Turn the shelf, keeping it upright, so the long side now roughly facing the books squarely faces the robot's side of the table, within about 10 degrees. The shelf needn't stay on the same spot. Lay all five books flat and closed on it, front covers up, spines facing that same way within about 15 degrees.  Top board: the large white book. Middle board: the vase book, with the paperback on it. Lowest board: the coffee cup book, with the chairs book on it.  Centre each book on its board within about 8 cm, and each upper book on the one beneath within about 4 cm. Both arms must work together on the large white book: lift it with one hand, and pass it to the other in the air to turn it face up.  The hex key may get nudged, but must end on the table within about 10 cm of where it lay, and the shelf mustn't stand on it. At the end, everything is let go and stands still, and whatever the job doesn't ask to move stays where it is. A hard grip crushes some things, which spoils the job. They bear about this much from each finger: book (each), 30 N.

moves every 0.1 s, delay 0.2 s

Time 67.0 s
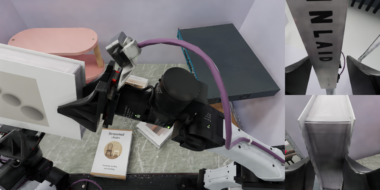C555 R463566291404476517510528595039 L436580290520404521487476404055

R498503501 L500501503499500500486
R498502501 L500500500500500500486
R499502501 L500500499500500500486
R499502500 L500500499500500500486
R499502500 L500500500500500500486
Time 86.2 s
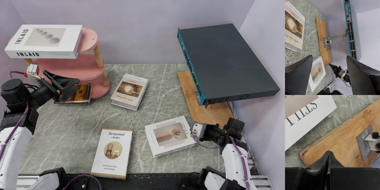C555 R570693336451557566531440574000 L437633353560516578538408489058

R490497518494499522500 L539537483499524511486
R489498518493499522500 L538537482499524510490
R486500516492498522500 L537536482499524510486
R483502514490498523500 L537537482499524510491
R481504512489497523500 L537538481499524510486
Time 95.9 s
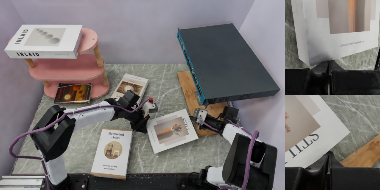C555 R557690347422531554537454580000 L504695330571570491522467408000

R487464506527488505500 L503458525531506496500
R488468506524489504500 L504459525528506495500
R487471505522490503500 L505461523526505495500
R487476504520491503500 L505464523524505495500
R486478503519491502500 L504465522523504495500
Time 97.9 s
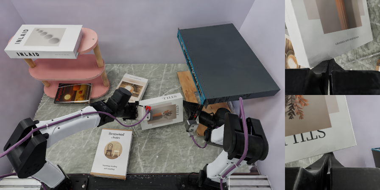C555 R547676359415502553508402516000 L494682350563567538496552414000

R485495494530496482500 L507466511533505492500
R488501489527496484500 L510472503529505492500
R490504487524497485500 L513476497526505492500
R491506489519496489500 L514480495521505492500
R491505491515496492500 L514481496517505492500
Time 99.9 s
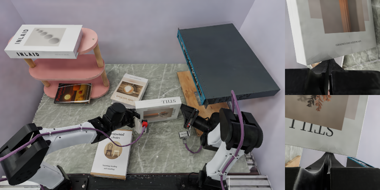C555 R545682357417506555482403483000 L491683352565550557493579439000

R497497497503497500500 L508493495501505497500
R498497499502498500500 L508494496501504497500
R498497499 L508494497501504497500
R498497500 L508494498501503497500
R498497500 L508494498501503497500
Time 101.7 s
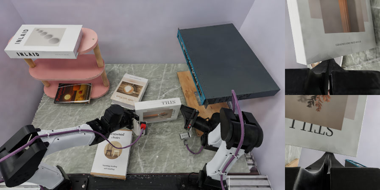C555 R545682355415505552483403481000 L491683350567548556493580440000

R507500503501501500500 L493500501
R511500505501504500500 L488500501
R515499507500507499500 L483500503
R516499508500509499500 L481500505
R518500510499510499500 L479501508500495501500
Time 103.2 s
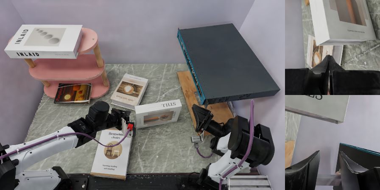C555 R561675350421501561482404479039 L487669343577547543494573432010

R524506511495516502500 L484513504460482522530
R524506511495516502500 L483518499459481524522
R524504512496516502500 L482521496459480525537
R524504512496516502500 L483523492460480526522
R522503512496515501500 L484524494463480526536
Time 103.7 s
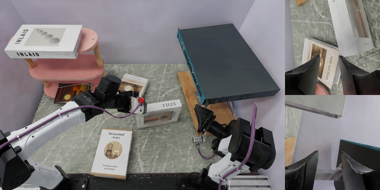C555 R562675349422501562483403480039 L495656348571564530493549413042

R520503511497513500500 L485526496466479526521
R516503510498511500500 L484530498468479525525
R513501509499509499500 L483532499470480525511
R509501507500507499500 L475532497475482523508
R506500505500505499500 L472533498478484522500
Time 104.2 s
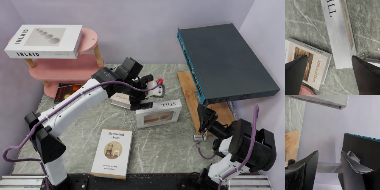C555 R566676351427502569483403485039 L506655350561578515497521402087

R503499503 L469532497481485521500
L473528501484486519500
L474528502486487518500
R498498500 L472528502488488517500
R498499499 L471525503490489516500
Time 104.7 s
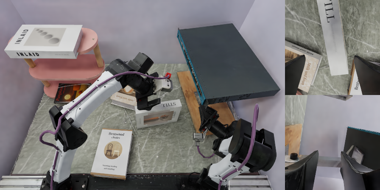C555 R568676352431503573482403487039 L509659351556583507503506400087

L472523505492490515500
L474521508494490515500
L473522508494490515500
L471523506494490516500
L468523504494491516500
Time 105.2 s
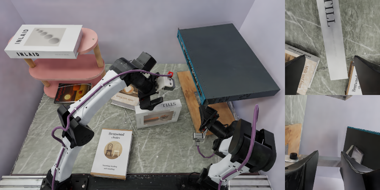C555 R568676352432503573482403487039 L512660352556583505504503400087

L467521503494491516500
L467520503495491515500
L468520504495491515500
L469520504495491515500
L471519503496493514500
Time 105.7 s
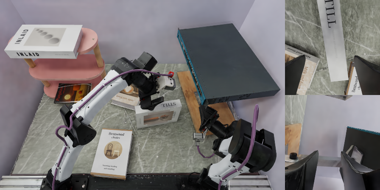C555 R568676352432503573481403487039 L511661351555584504505501400087

L475514503497494512500
L480506502499496508500
L488500499500498505500
L495498498
L499497498
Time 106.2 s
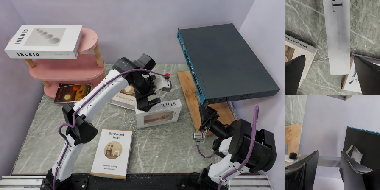C555 R568676352432503573481403487039 L504667353544590504512498401087

L502497499
L503496499
L503496499
L503496500
L502496500
L502496501
L502496500
L502497500
L502497500
L502497500
L505497501502498498500
L508497502503496497500
L511500497504494497500
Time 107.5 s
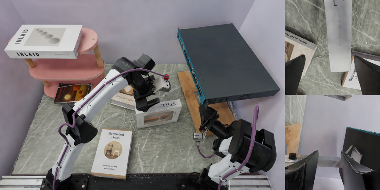C555 R568676352431503573481403486039 L503667353543590504512499401087

L511504489504493498500
L513510487503494499500
L515513491503496498500
L513511498503497498500
L509516502502497500500
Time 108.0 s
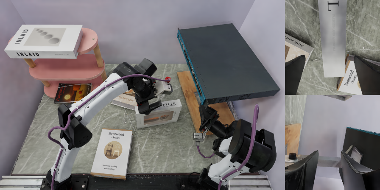C555 R568676352431503573481403486039 L507669349545589508516500401087

L506514502502497501500
L506514500
L505516498
L504515498500499502500
L503514498
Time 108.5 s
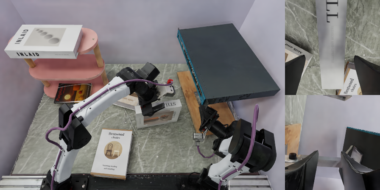C555 R568676352431503573481403486039 L509673350546589509518501402087

L502514497499499503500
L501516496498499504500
L500514495498499504493
L500514496498499504493
L499514496498499504486
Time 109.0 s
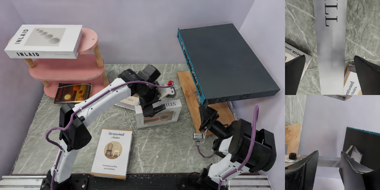C555 R568676352431503573481403486039 L510674350546588510518501402086

L499514496498499504486
L499514496498499504486
L499514496498499504486
L499514496498499504486
L499513497498499503486
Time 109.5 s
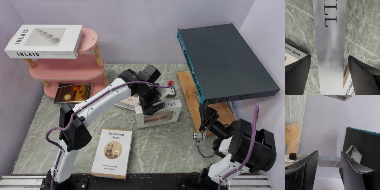C555 R568676352431503573481403486039 L510674350546588510518502402063

L498512499499499503486
L499509500499500502486
L500505502500500501486
L501501502500500500486
L501500501500500499486
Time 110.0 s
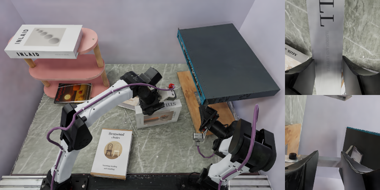C555 R568676352431503573481403486039 L510677348543590509519501402041

L501500501500500499486
L501500501500500499493
L501500501500500499493
L501500501500501499493
hold
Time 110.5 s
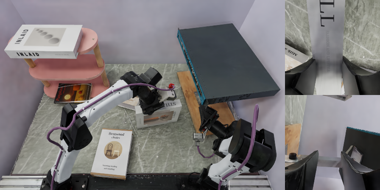C555 R568676352431503573481403486039 L510677349543590509519501402040

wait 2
L499496499499500501490
L497491497498499502490
L497477499499496499490
L495462500501493497490
L489449499503486493490
L484438500506481489490
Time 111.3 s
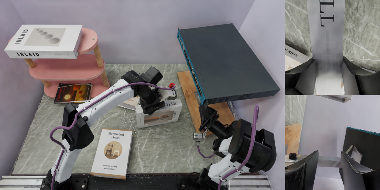C555 R568676352431503573481403486039 L510676349542590508520500402040

L474434498506476487490
L467427498508473484490
L463427500509470482490
L462434501509469482490
L461445500508469483490
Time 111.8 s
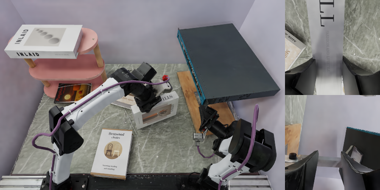C555 R568676352431503573481403486039 L503663347548586520541498409039

L461453499507470484490
L459458499506470485490
L458459499507470485490
L458460499508470484490
L457462498508470484490
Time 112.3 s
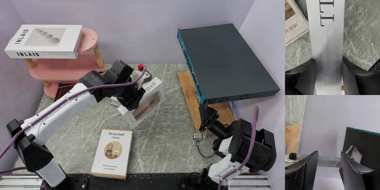C555 R568676352431503573481403486039 L489653344549579537568492427039

L457465499509470484490
L457467500509470484490
L458470500509470484490
L458472500510471483490
L458473501510471483490
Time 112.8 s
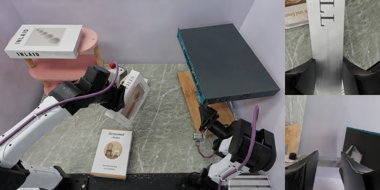C555 R568676352431503573481403486039 L474648341545571554586483451039

L457474501511471483490
L459474502512471483490
L459476502512471483490
L460477502512471483490
L459477502513471483490
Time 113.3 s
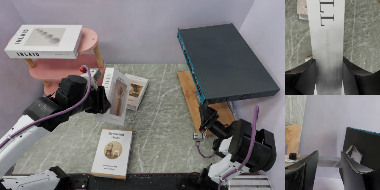C555 R568676352431503573481403486039 L461646339537562569593472475039

L460478503514471483490
L460479503514471483490
L460479503515471482490
L460479504515471482490
L460479503516472482490
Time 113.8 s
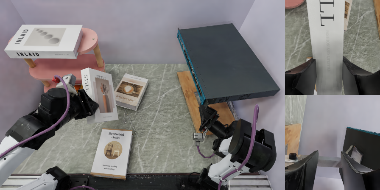C555 R568676352431503573481403486039 L447645337523550583590457502039

L460478503516472481490
L461478503517473481490
L461479503517473481490
L462479503517474481490
L463478503518474481490
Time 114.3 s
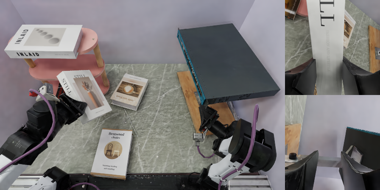C555 R568676352431503573481403486039 L435644336506538592577440520039

L463478503519474481490
L464478502519475481490
L463477502520475480490
L463475502521475480490
L466477503521477480490
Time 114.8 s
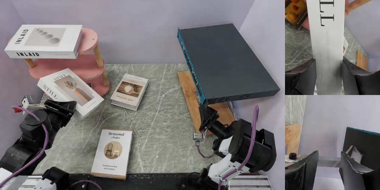C555 R568676352431503573481403486039 L425643337489526596557423528039

L468477502521479481490
L470475502521481481490
L471474502521482481490
L474474503521483481490
L475475504521484482490
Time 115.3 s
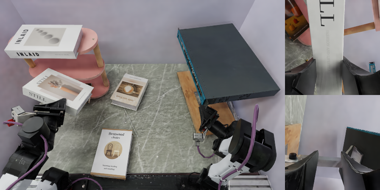C555 R568676352431503573481403486039 L416643339473516595534409525039

L477477505521485482490
L477478507521486482490
L479482510519488483490
L482485511517490484490
L485486510515491487490
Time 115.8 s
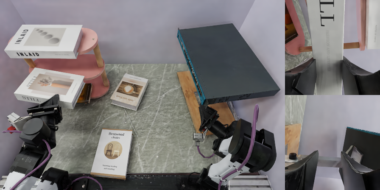C555 R568676352431503573481403486039 L411641342463508593515402515039

L489486506512493490490
L490487503510494494490
L489488500508494496490
L489491499506494497490
L489494500504495498490
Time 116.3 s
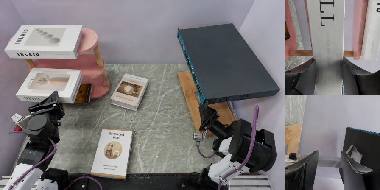C555 R568676352431503573481403486039 L409643347459506591503400508039

L490494499504495498490
L490492498504495498490
L493490497505496499490
L494488497505497499490
L494488497505497499490
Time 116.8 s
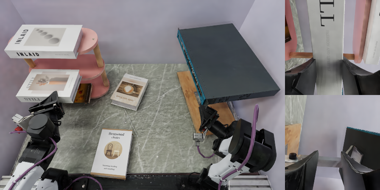C555 R568676352431503573481403486039 L408645347458508590502400509039

L494488497505497499490
L494489497505497499490
L495491497504497499490
L496494498502497500490
L497497499
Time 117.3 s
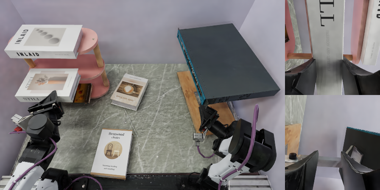C555 R568676352431503573481403486039 L407643347456506590501400507039

L499498499
L501498500
L501498500
hold
L501498500
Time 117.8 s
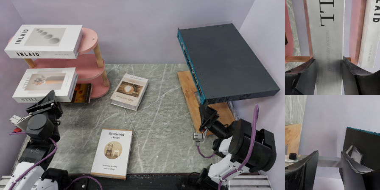C555 R568676352431503573481403486039 L406643347454505589501400506039

L502498500
L501498500
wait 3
L502494507503502500490
L503489513506503500490
L503489527507503500490
L502492540507504501490
L502494533506503501490
L502493535506503501490
L503489534507503501490
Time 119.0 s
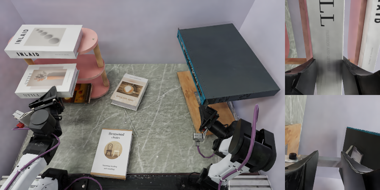C555 R568676352431503573481403486039 L406645357455505589500400506039

L502485532508502501490
L501492537506502501490
L501499537504502502490
L500494534505502501490
L500496531505501502490
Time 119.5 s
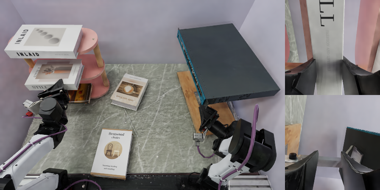C555 R568676352431503573481403486039 L407649369456505590500400506039

L500498524504501502490
L500498521504501502490
L499497515503501502490
L499497511503501502490
L499498508503501502490
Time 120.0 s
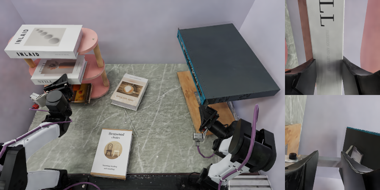C555 R568676352431503573481403486039 L407652379456505590500400506039

L499500508502501502490
L499503508
L499501506
L500500505
L500501504501501502490
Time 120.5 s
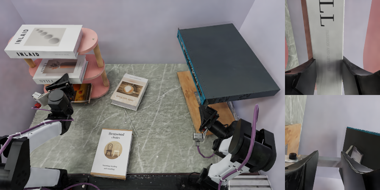C555 R568676352431503573481403486039 L407655381456505590500400505039

L500503504500501502490
L500503504
L500501503
L500501502
L500501502
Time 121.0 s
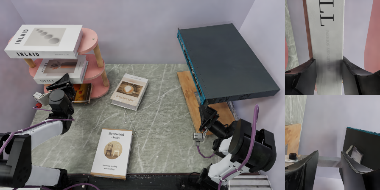C555 R568676352431503573481403486039 L407655381456504590500400505039

L500501502
L500501502
L500501502
hold
hold
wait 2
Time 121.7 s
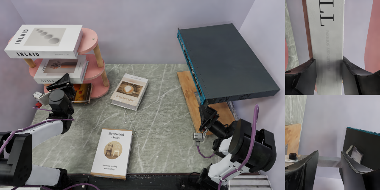C555 R568676352431503573481403486039 L407655382457504590501400504039

hold
hold
L500501500499500500514
hold
L500502500499500500514
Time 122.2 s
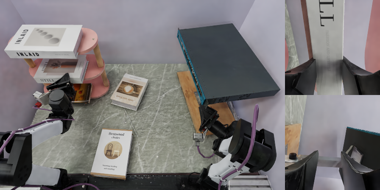C555 R568676352431503573481403486039 L407655382457503590501400504041

L499504499
L499504499499500500518
L500503499499500500516
L500503499499499500517
L500502499499499500507
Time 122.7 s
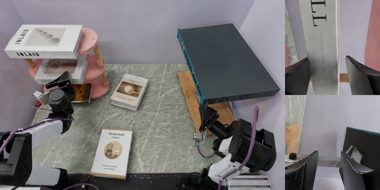C555 R568676352431503573481403486039 L407655382457503590502400504069

L500503499499499499510
L500502499499500499506
L500502499
L500502499
L500502499
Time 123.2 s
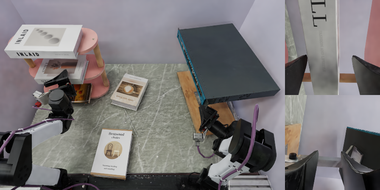C555 R568676352431503573481403486039 L407655382457503590502400505081

hold
L500501496
L500500493
L500500485
L500500478500500500500
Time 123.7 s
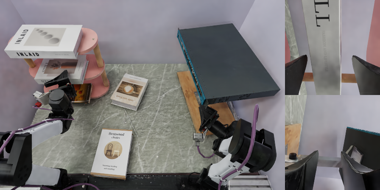C555 R568676352431503573481403486039 L407656382457505590502400506081

L500503478
L500507478
L500511481
L500514482496499500500
L500512483497499500500
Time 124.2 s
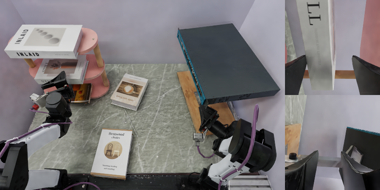C555 R568676352431503573481403486039 L406653377457502590502400503081

L500510484
L500510484
L501510484498500500500
L501509486
L501511489
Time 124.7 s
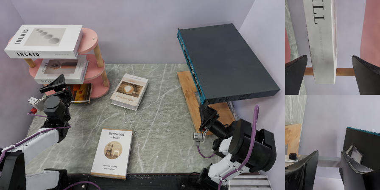C555 R568676352431503573481403486039 L406653372457502590502400504081

L501512492
L501513494
L501513494
L502512494
L501510495
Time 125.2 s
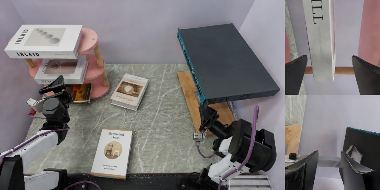C555 R568676352431503573481403486039 L406653371457502590502400504081

L502504497
hold
hold
hold
hold
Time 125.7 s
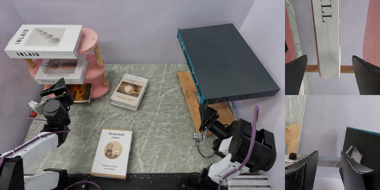C555 R568676352431503573481403486039 L407655370457504590502400506081

hold
L499499501501500499494
L499499501501501499495
L496499502501501499486
L492499503501501499486
